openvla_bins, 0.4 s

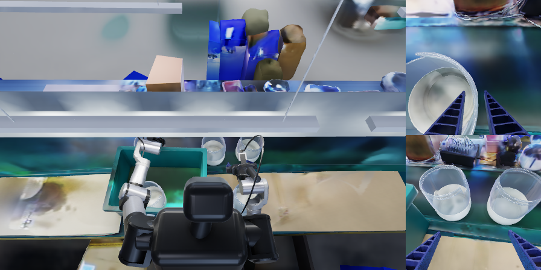R 197 154 1325, -14 -34 93, 99 -13 10, 103. L -293 42 1499, -3 -11 99, 100 -5 3, 32. Camera 1416, 2 -57 -82

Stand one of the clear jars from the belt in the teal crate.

128 128 128 128 128 128 255 128 126 127 129 128 128 0
